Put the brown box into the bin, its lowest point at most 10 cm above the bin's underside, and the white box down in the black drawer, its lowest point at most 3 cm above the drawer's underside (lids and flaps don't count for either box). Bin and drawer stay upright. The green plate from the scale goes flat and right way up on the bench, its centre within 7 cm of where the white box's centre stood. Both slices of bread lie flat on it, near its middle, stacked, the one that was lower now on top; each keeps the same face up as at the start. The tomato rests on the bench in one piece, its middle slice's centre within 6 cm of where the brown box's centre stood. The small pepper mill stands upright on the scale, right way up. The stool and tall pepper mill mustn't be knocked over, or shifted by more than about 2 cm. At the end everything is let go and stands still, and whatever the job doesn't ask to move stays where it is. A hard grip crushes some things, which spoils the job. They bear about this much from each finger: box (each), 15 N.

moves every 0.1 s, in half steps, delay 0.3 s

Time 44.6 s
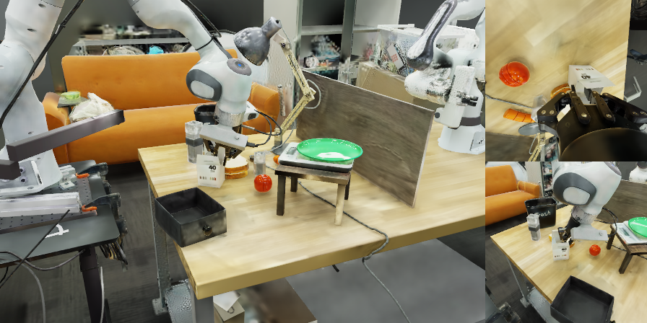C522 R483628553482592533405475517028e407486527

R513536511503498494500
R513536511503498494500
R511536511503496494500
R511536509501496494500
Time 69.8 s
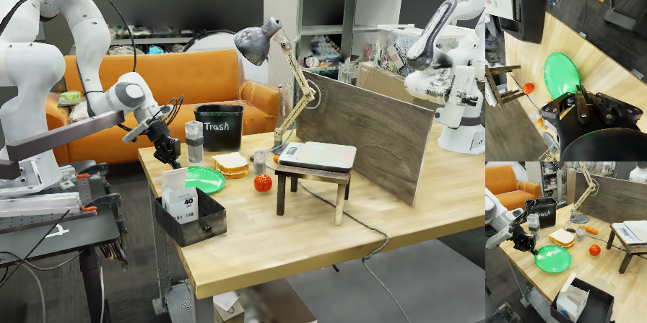C522 R448639562547582468433557548005e353499588

R499530488498504500514
R499530488498504500513
R501526488498504500512
R505516490
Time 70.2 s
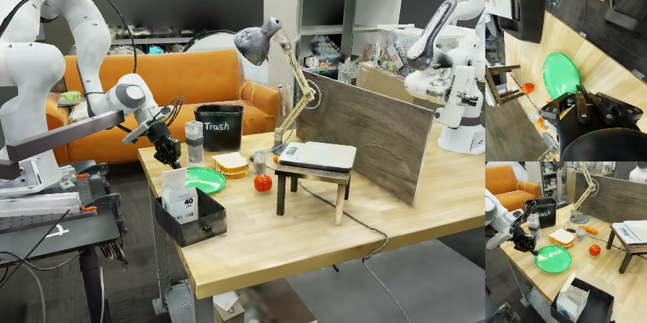C522 R448639562547582467433557548005e353500589

R507504495
hold
R500494502
R498494502
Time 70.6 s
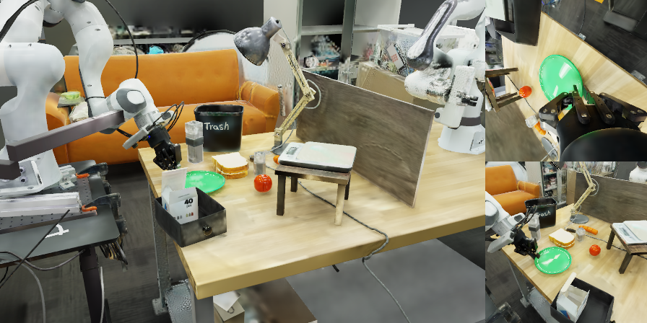C522 R448643560546582466434557548019e355503591

R496494502
R496494502
R496494502
R496494502
R496494502
R496494502
R496494500
R496496498
R496498498
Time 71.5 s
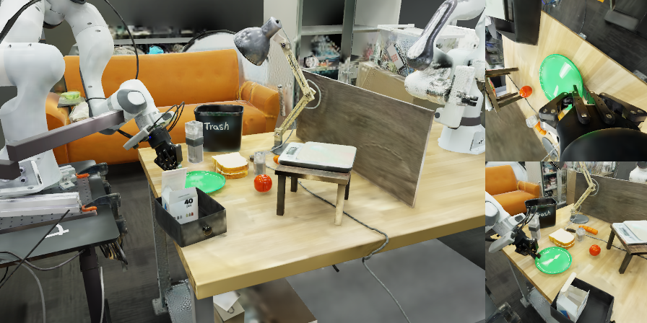C522 R449644560546582466434558548019e355504592

R496498496
hold
hold
hold
